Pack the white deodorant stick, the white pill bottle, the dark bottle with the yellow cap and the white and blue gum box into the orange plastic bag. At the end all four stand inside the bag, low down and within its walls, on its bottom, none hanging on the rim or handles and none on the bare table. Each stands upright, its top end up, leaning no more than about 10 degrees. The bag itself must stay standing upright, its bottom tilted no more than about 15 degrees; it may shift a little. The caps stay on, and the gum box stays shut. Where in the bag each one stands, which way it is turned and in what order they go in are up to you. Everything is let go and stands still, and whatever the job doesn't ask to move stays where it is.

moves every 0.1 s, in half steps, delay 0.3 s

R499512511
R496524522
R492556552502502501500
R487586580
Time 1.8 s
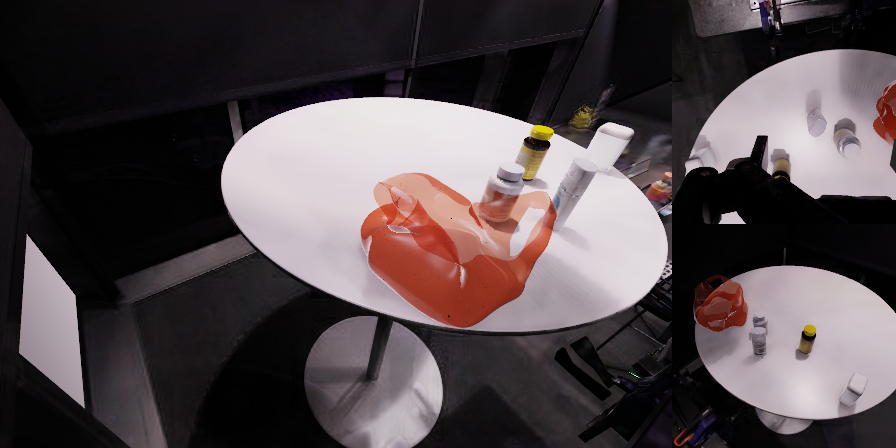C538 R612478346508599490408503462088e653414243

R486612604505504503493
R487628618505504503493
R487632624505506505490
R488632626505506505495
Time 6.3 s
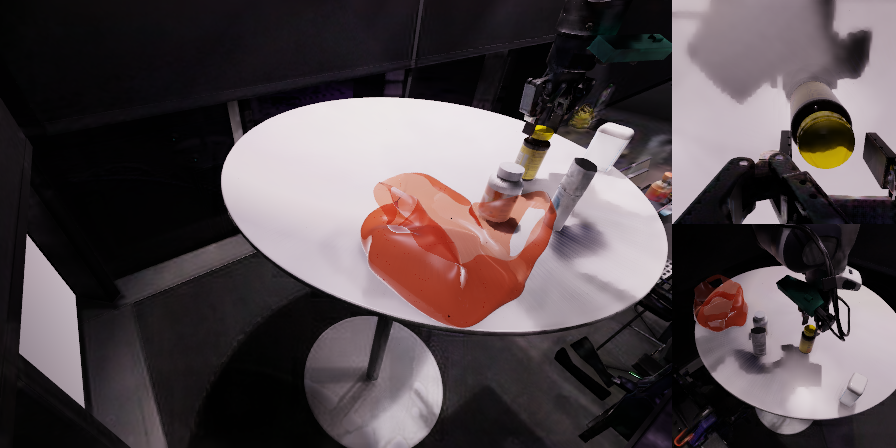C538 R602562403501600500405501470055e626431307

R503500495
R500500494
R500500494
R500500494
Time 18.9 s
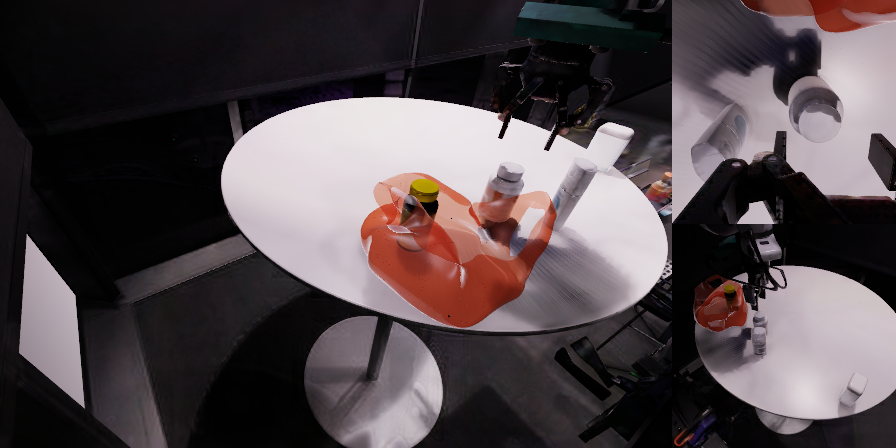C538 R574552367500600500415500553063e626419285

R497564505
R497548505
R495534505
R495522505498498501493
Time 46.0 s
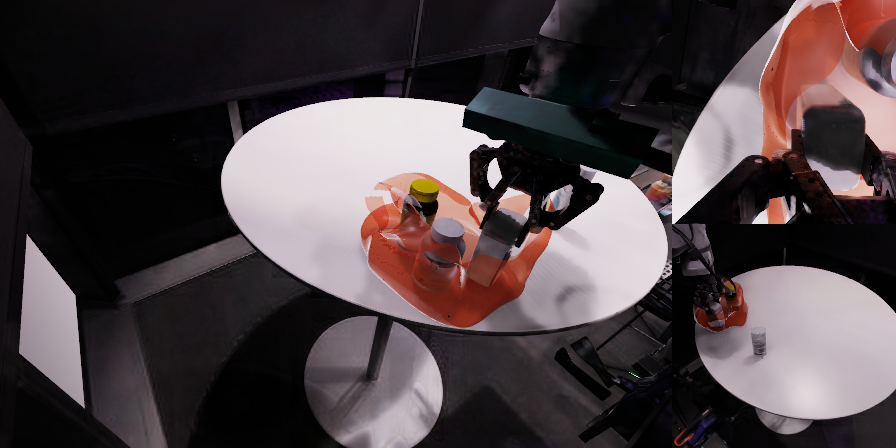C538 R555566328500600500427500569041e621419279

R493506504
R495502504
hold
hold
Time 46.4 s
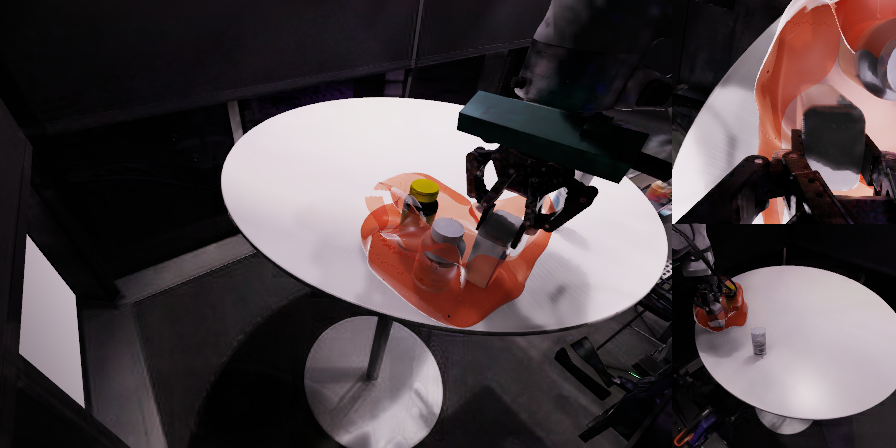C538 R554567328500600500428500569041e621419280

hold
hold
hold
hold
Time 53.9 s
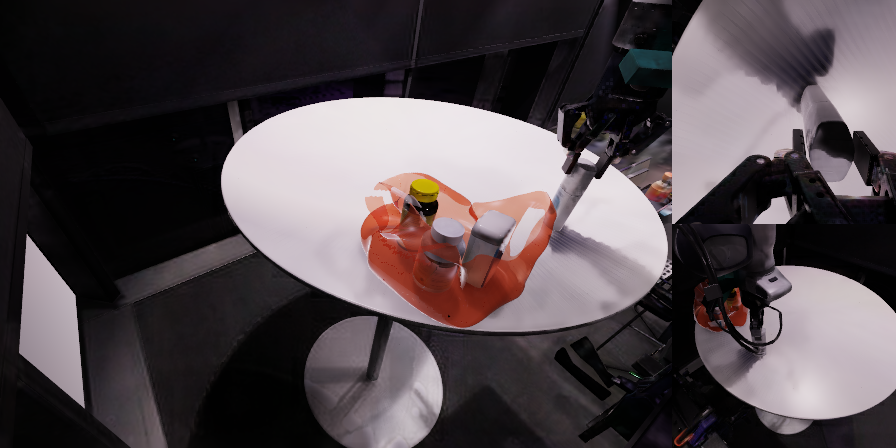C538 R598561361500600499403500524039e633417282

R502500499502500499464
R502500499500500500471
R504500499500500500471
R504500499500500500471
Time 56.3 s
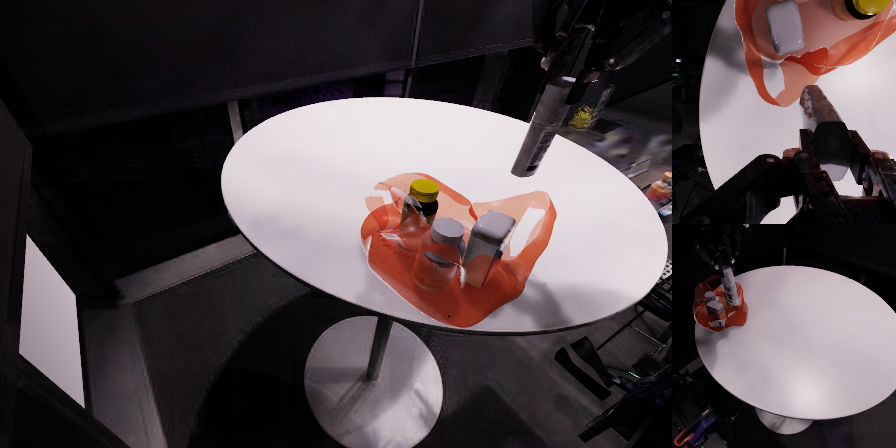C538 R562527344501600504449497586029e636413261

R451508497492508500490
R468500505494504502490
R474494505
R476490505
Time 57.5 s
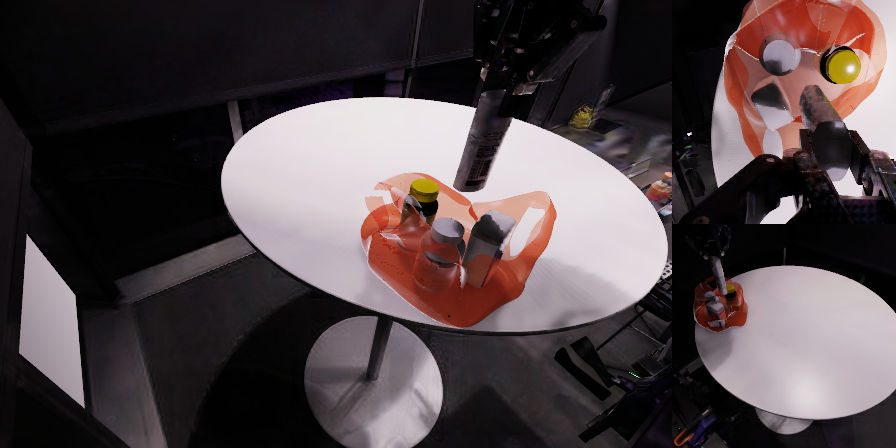C538 R544529338499600501466499594029e629415269

hold
hold
hold
hold
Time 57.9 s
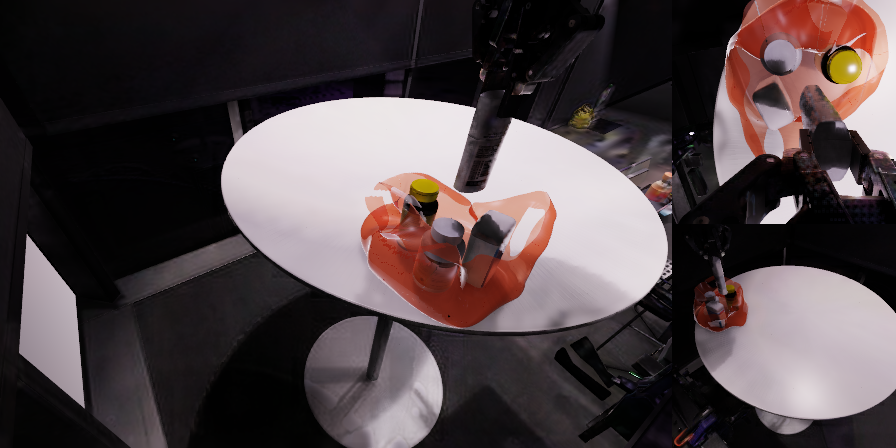C538 R544529339500600500466500594029e629415269

hold
hold
hold
R502488499500482500490
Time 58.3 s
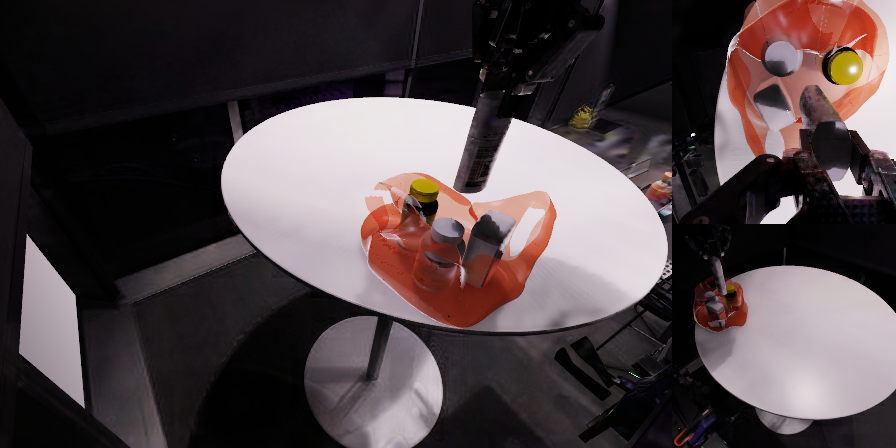C538 R544529338500600500466500594029e629415269

R504478499500466500490
R505480495500448500490
R507486494500436500490
R507500494502440499490
R507512494502446499490
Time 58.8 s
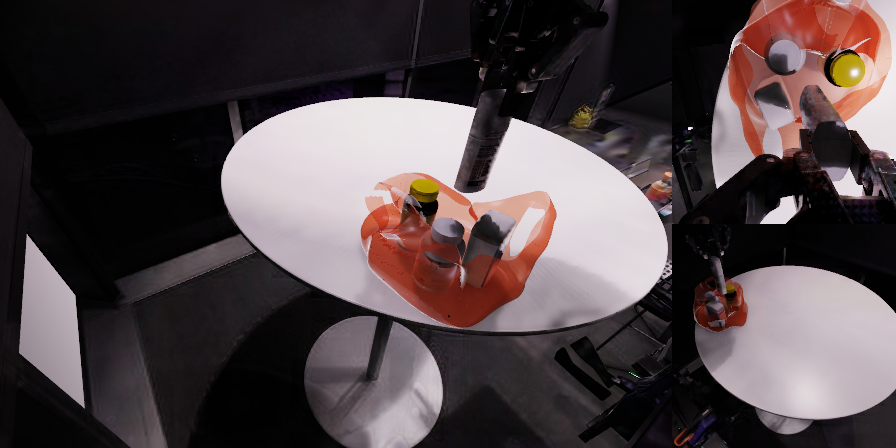C538 R544529338500600499458501591029e629415269

R507514494502464499490
R507512496502478499490
R506510498502488499490
R506508498502494499490
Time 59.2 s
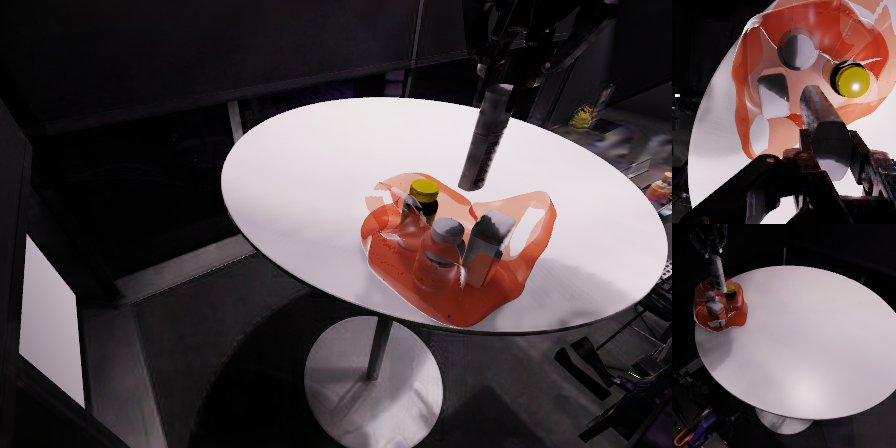C538 R544528338500600499435501576029e629415268

R506508498
R506508498
R504508499
R502506501
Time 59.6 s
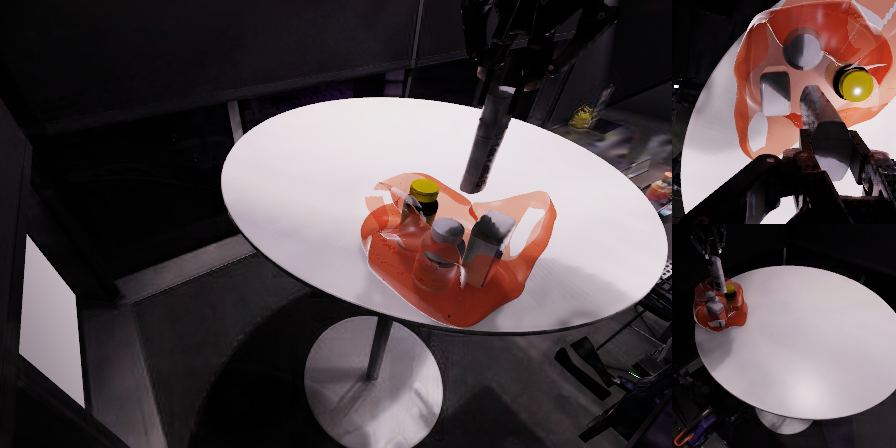C538 R544528337500600499430501572029e629415268

hold
hold
hold
hold
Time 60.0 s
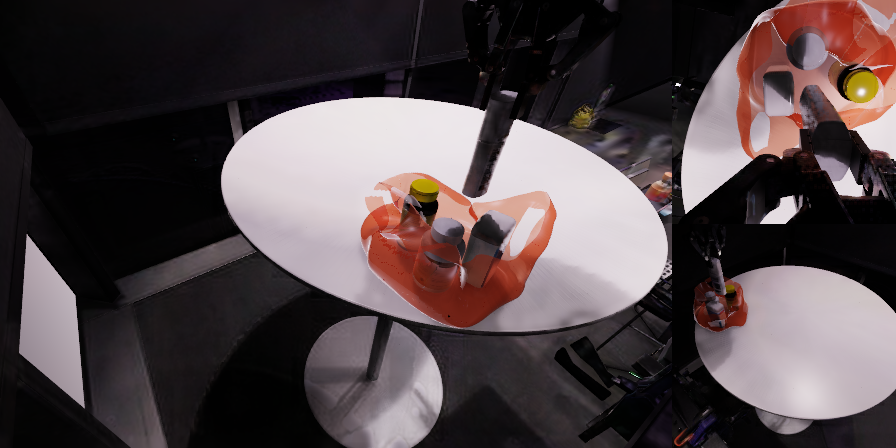C538 R545529337501600499430501571029e629415268

hold
R503498503
R503498503
R502498501
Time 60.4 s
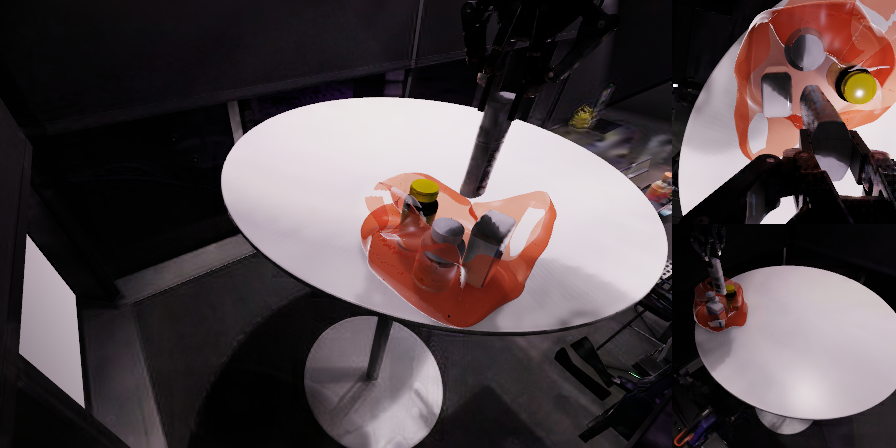C538 R545530337500600499429501571029e629415268

hold
hold
hold
R500488500500516500490
R501476502500530500490
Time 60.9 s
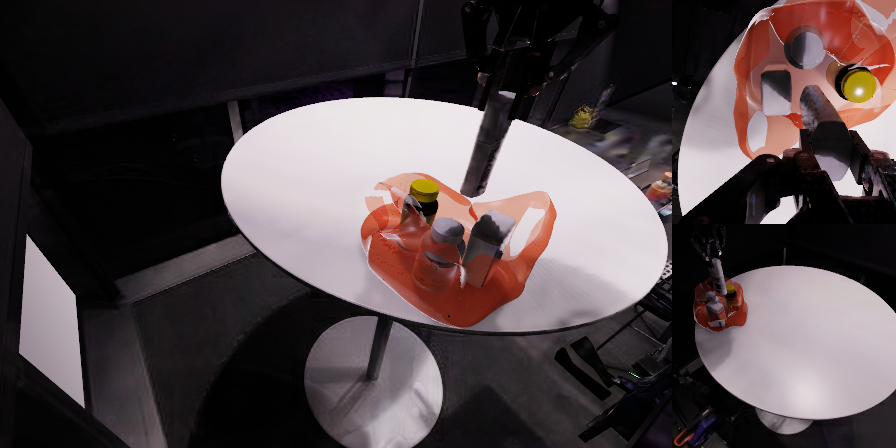C538 R545530337500600500429501571029e629415268

R495480504500546500490
R491486507500556500490
R490502503498554501490
R490514503498550499490
R490514503498534499490
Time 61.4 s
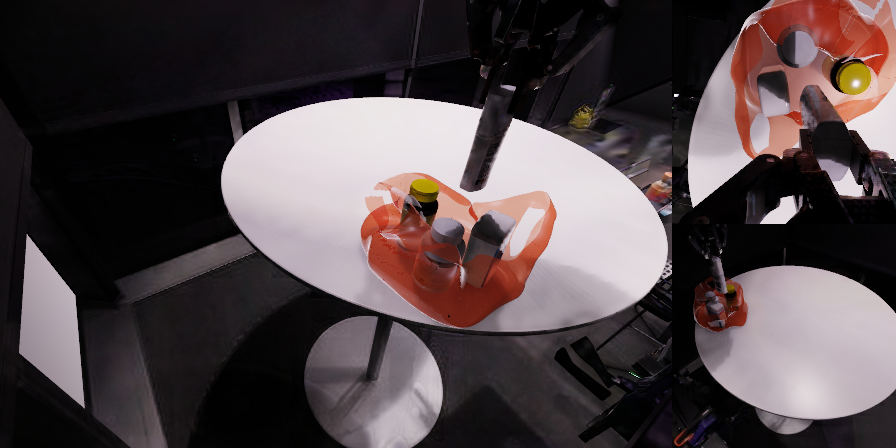C538 R545528338500600501440499580029e630414268

R490514503498520499490
R490512503498510501490
R489510505
R491510505
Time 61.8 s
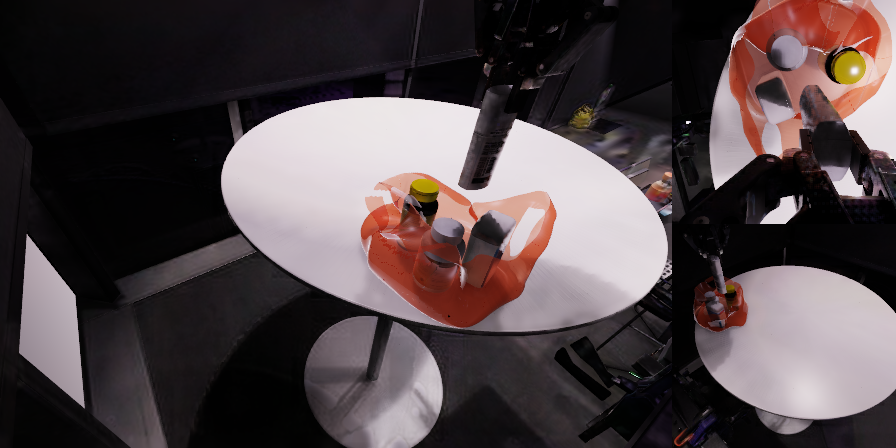C538 R545528338500600501459499591029e630414268

R490510503
R490508503
R492506502
R492500502
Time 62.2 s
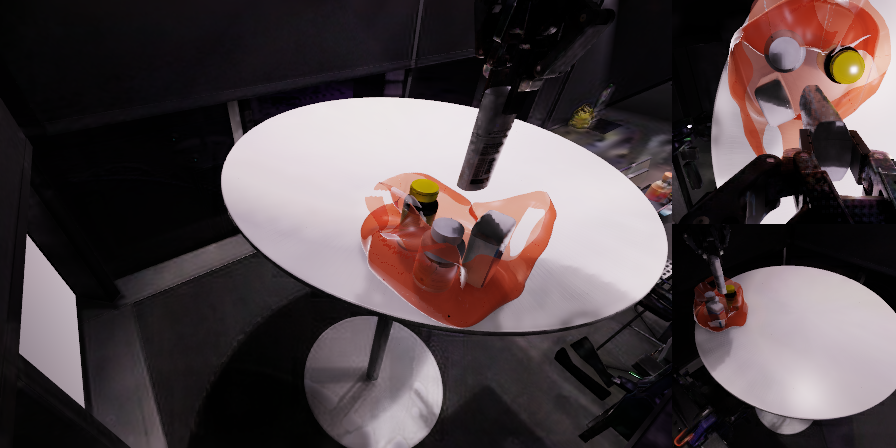C538 R545529338500600501461499592029e630414268

R492496502
R494494502
R496496501
hold
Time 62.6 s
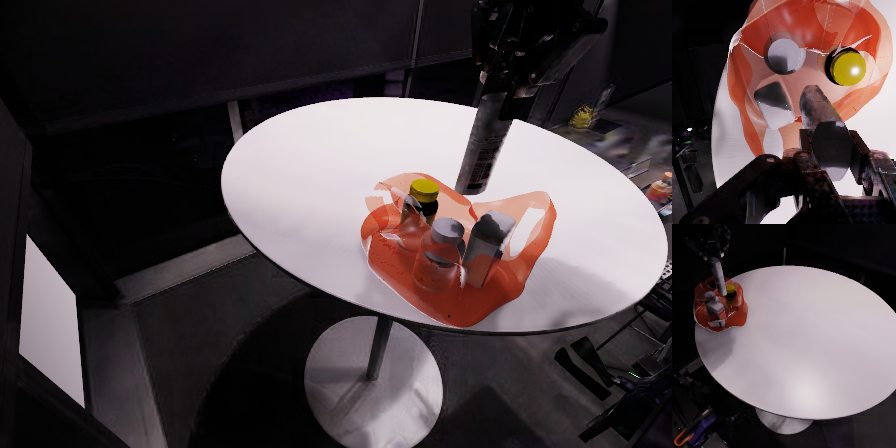C538 R544530338500600500462500593029e629415269

hold
hold
R503500497
R503500497
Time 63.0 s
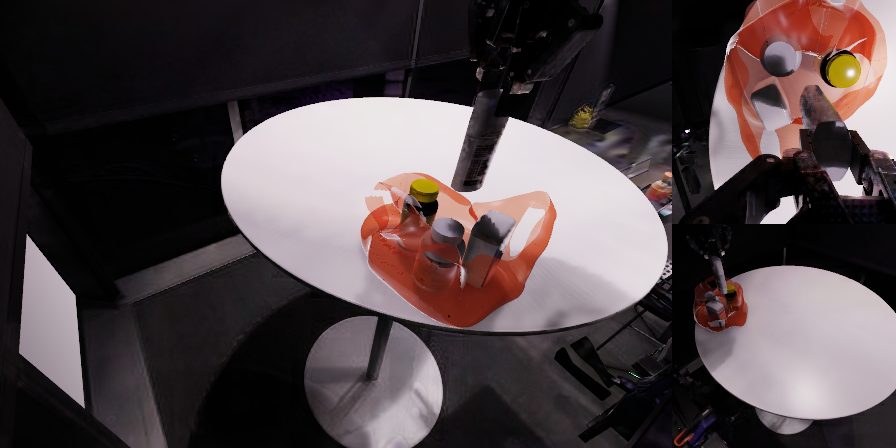C538 R544529339499600500462500593029e629415269

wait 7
R502488499500484500490
R502476499500468500490
R506480498500450500490
R510486497500440500490
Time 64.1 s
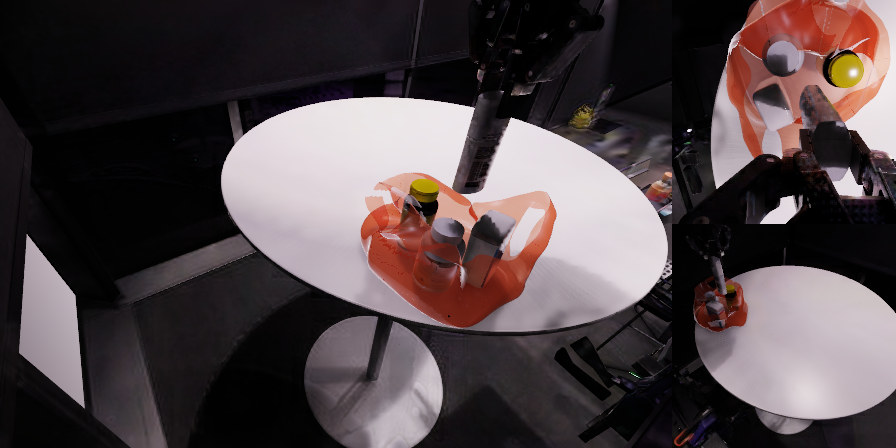C538 R544530338500600500461500592029e629415269

R511500495500444500490
R512510497500450500490
R512510497501466502490
R512510497501478502490
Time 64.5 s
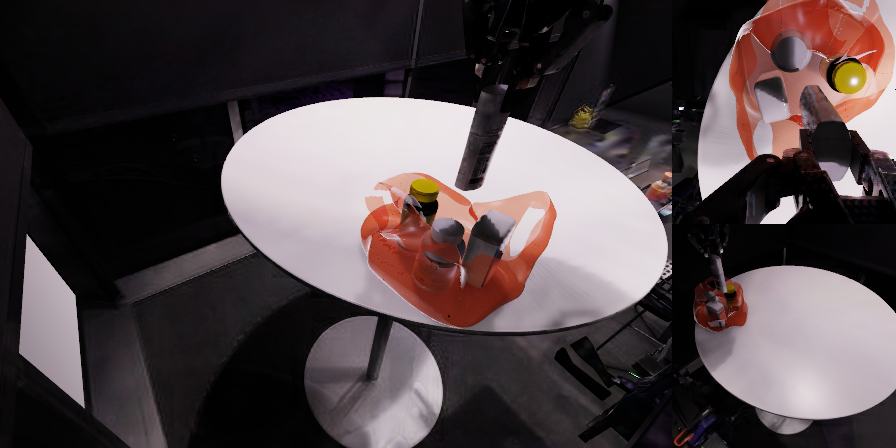C538 R544528338501600499443501582029e629415269

R510510497501488502490
R508508498501492502490
R508506498501494502490
R508506498
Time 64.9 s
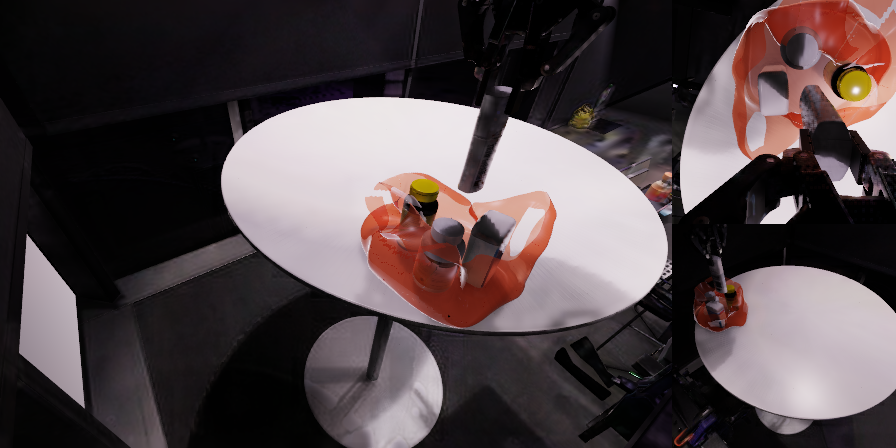C538 R544528338501600499430501572029e629415269

R506506500
R504502501
hold
R502498501
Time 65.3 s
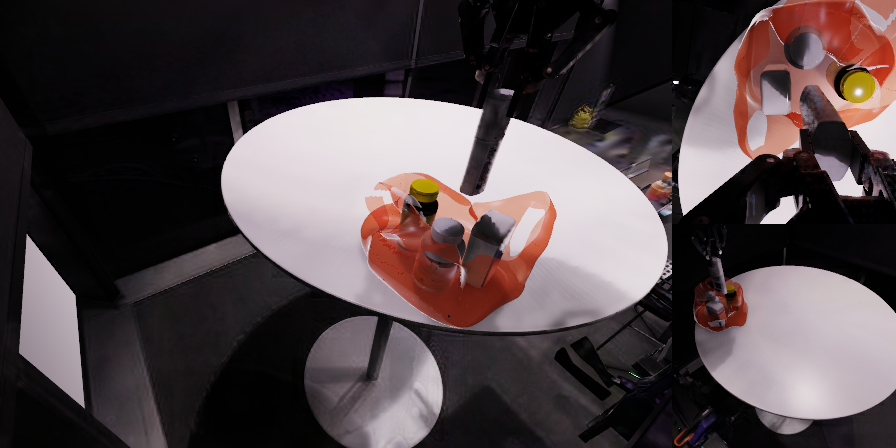C538 R545529337501600499428502570029e629415269

R502496501
R502496499
R501496498
R499498498
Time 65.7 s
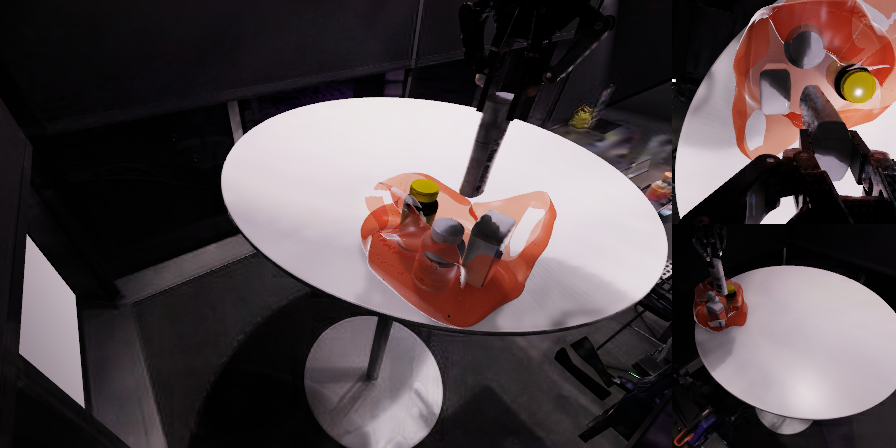C538 R545530338501600499428501569029e629415269

hold
hold
hold
hold
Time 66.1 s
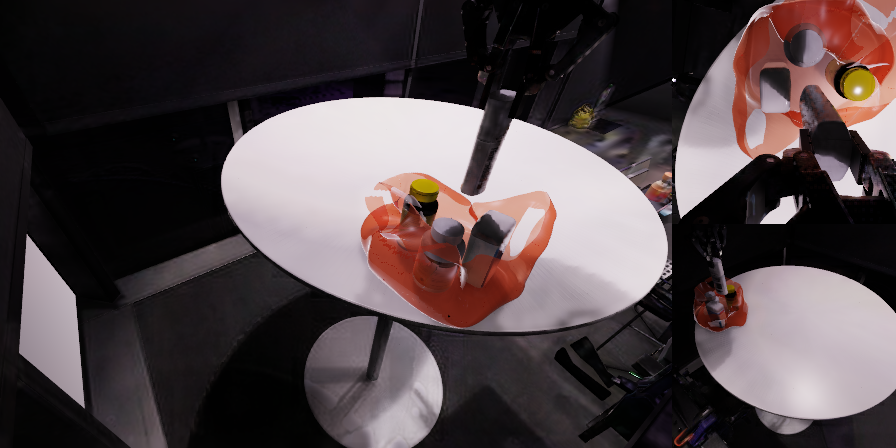C538 R545529338500600500428500569029e629415268

R499506498
R499512498
R498526499
R498538499
R496550499
R494560500
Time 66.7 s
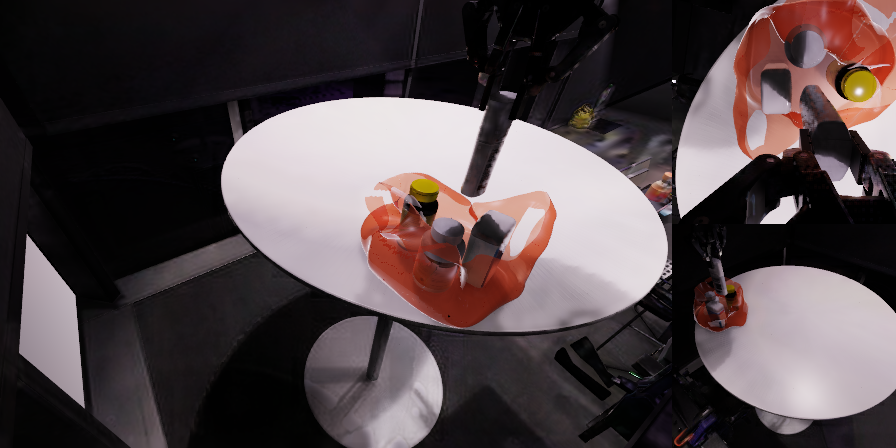C538 R545530337500600500428500570029e629415269

R492564502
R490566503
R490568503
R490570503
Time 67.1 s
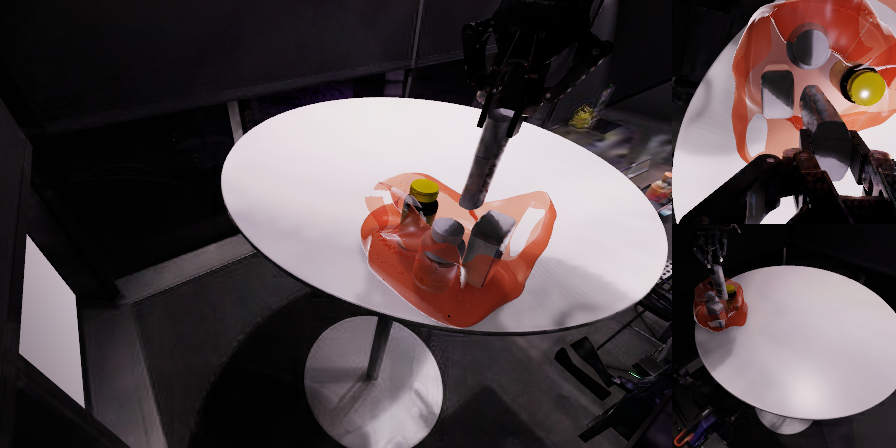C538 R546535337499600500428500570029e629415270

R491576505
R491584505
R491584505
R491582505
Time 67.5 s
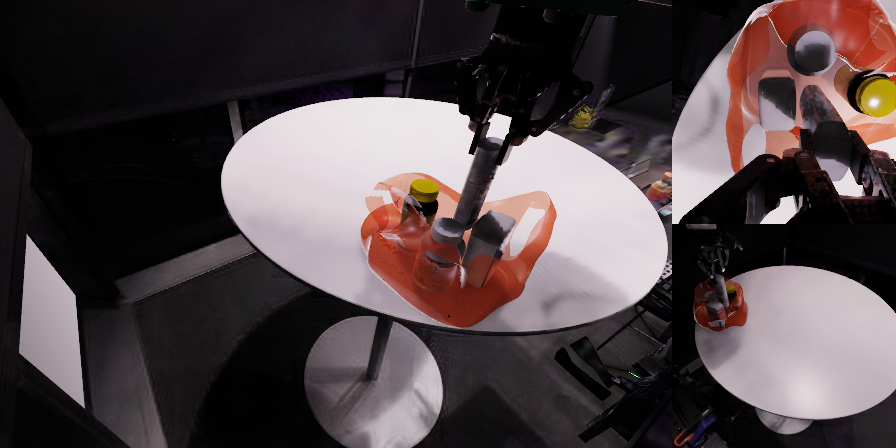C538 R546545337498600498429500570029e625417275

R491566505
R491552505
R491532505
R491520505
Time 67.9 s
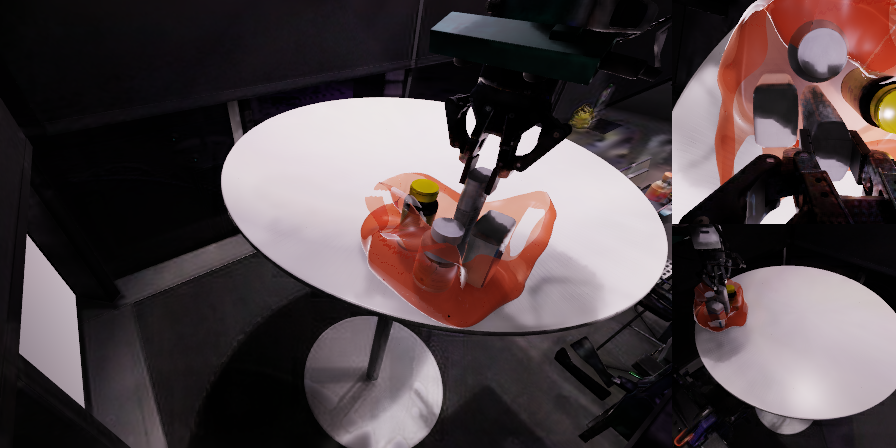C538 R546555337498600498428500569029e622419280

R491512505505502496490
R490510503505502496490
R490510503
R492510502
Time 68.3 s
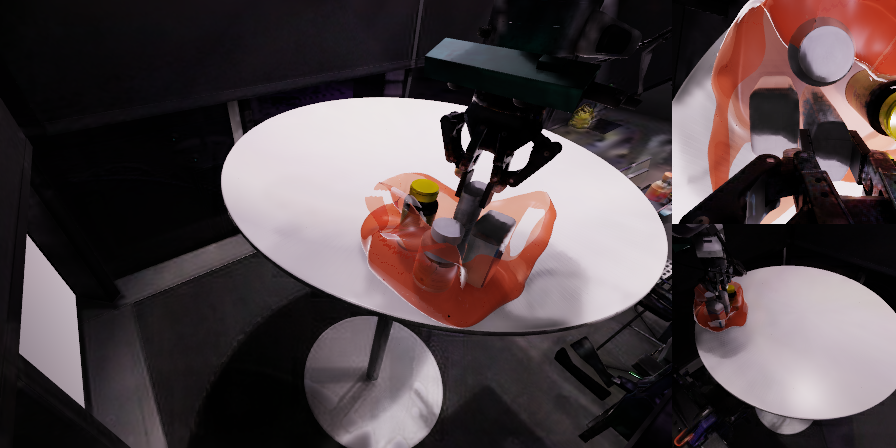C538 R546559337498600498428500569029e621420282

R492510502
R495508504
R495504504
R495500505
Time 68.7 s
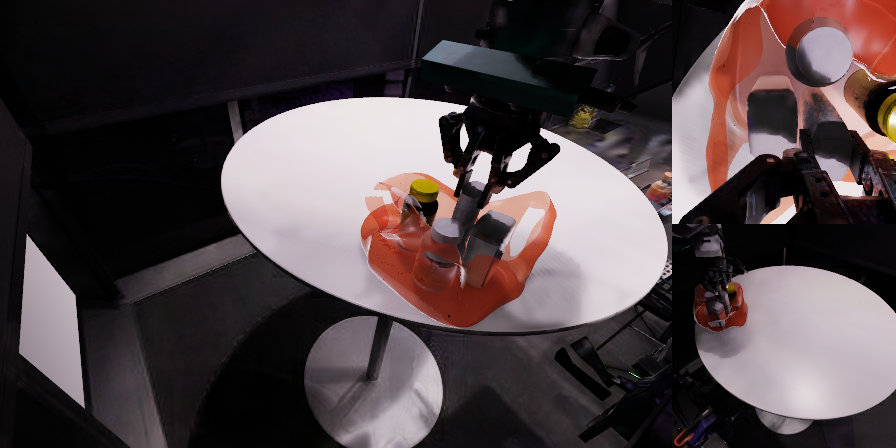C538 R546559337499600500428500570029e620420282

R495498505
R497498503
hold
hold
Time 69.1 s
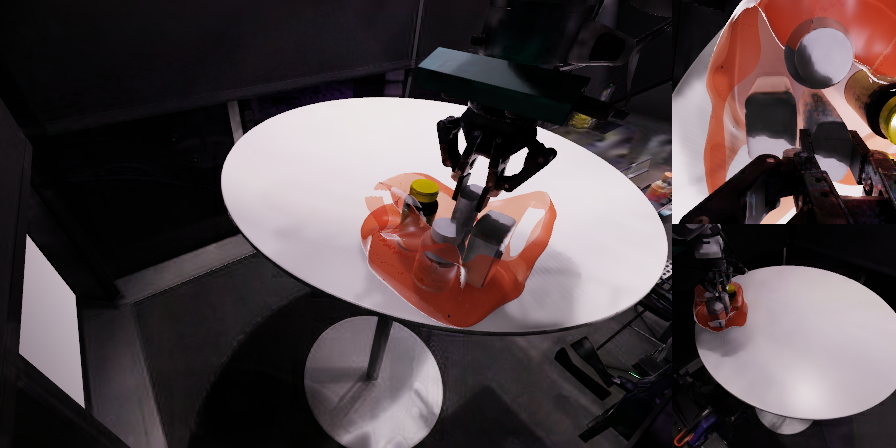C538 R545560337500600500429500570029e619421283

hold
hold
R501498498498498499514
R501498498498498499514
R501498498498498499514
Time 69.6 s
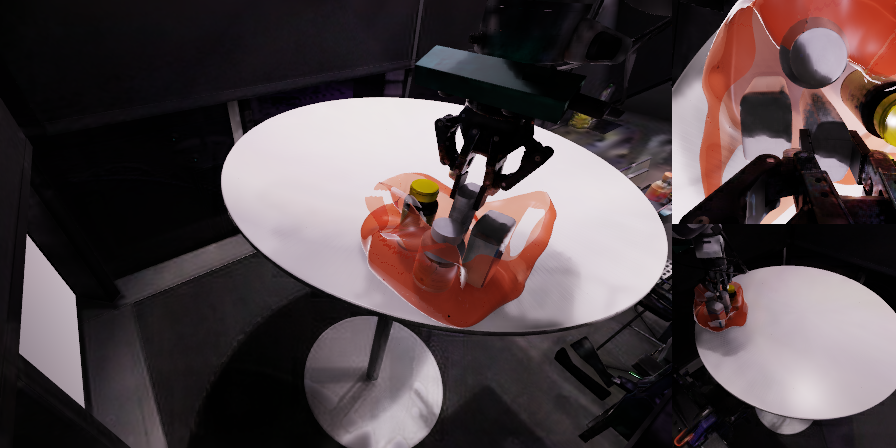C538 R545560338499600500429499570029e619421283

R501498498498498499507
hold
hold
R499486498
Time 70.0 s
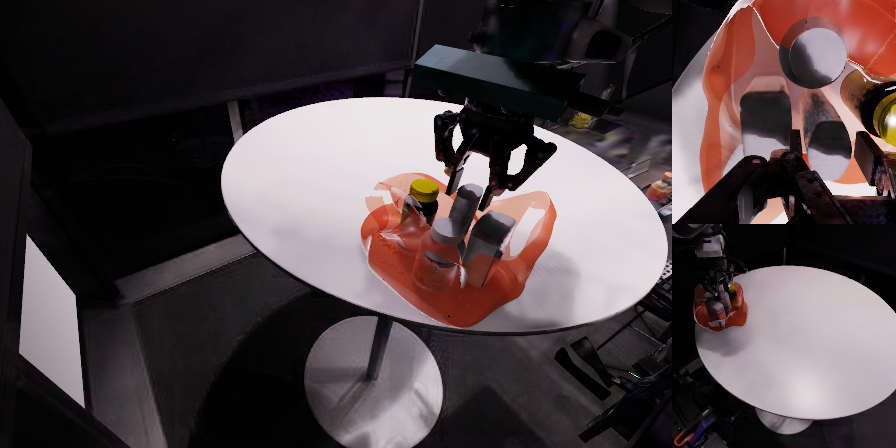C538 R545560338500600500429500570043e619421283

R499474498
R499434498
R501396498
R503370495
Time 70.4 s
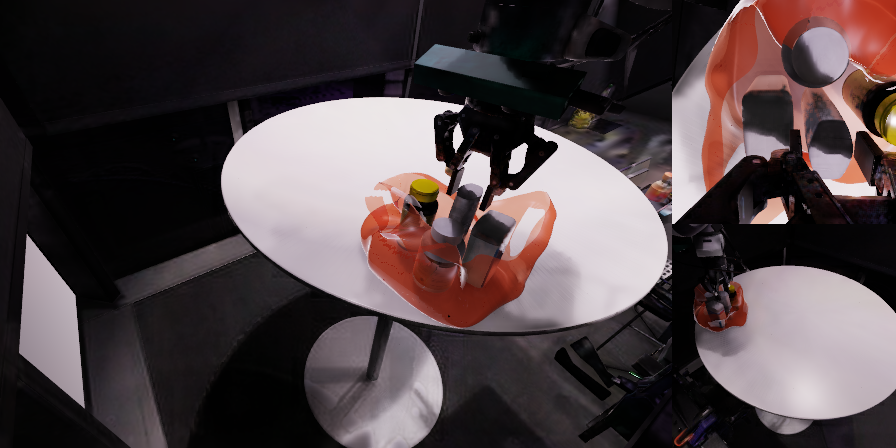C538 R545559338501600500428501570043e620421283

R504362491
R507388488
R507418488
R507456488
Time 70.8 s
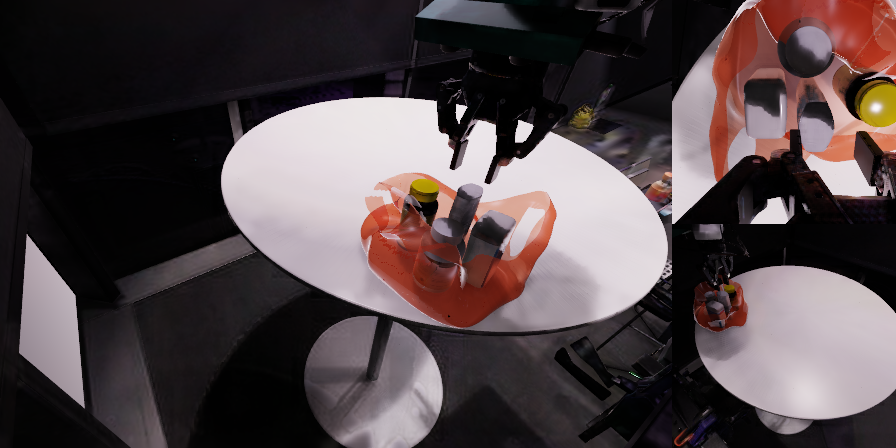C538 R544548339502600499428502569043e622419279

R506480490
R506494490
R504498491
R504498491
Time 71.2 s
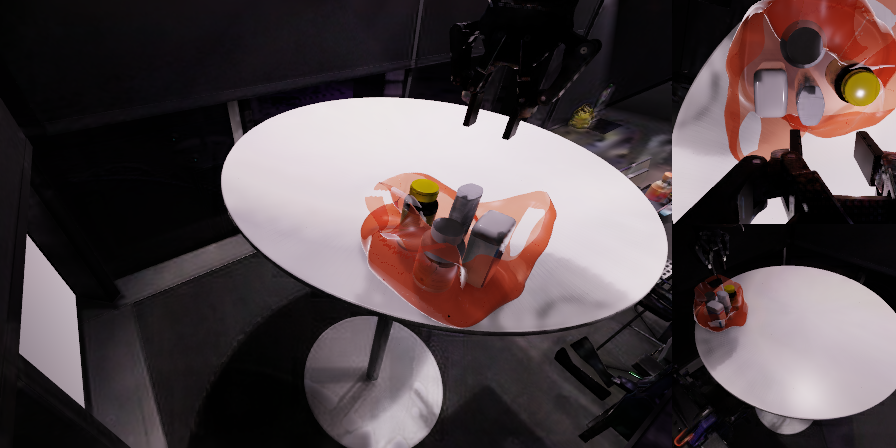C538 R544535338502600501428501569043e627416272

R504498491
R504498493
R505498495
R507498496
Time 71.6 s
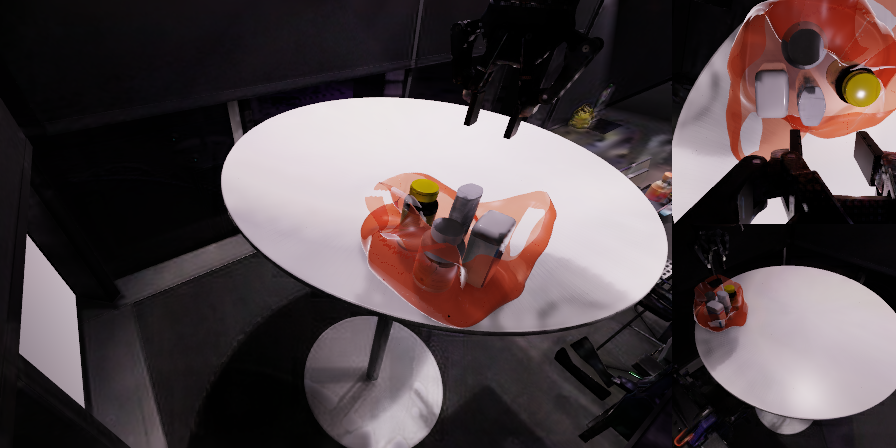C538 R544535338501600500428501569043e627416272

R507498496
R505498496
R503498497
hold
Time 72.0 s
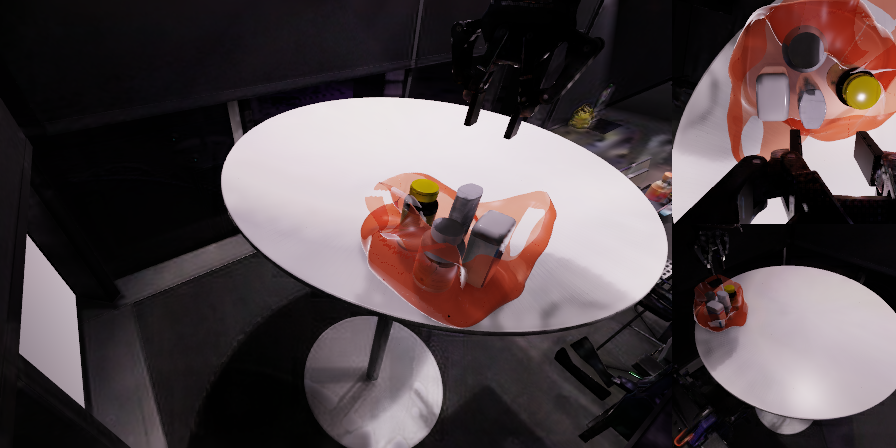C538 R544535338500600499428501569043e627416272

hold
hold
hold
R497502503
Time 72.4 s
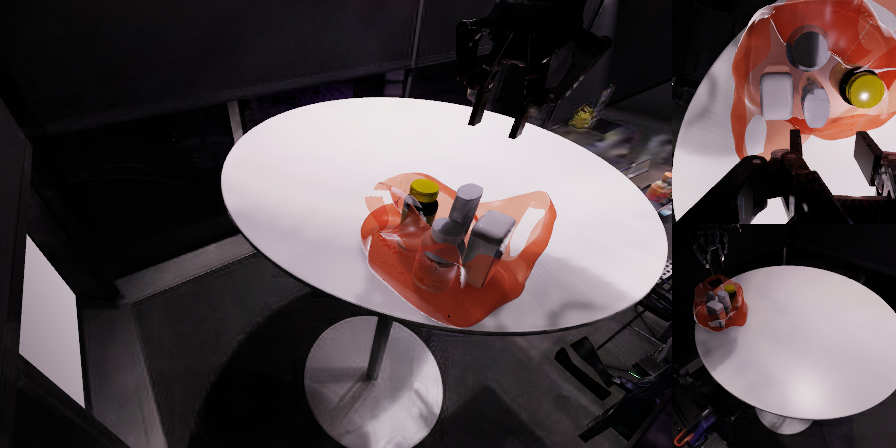C538 R545535337500600499428501569043e628415271

R497502503
R497502503
R497502503
R497502503
R497502503
R497502503
R497502503
R497502503
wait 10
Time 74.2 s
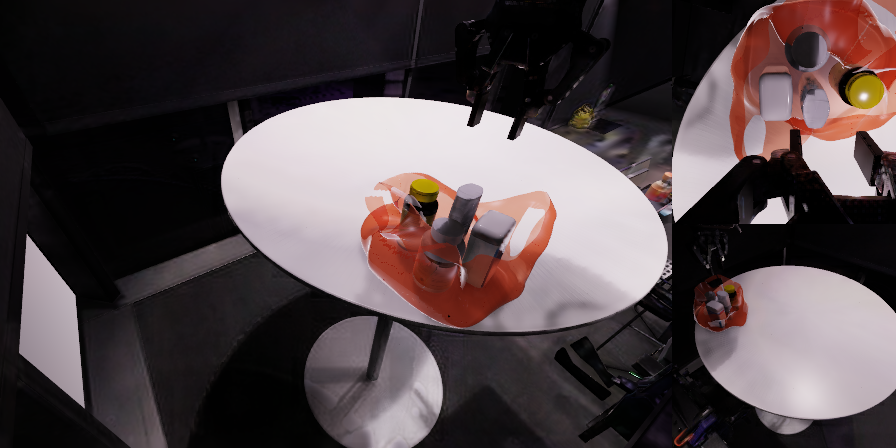C538 R545535337500600499428501569043e628415271

done
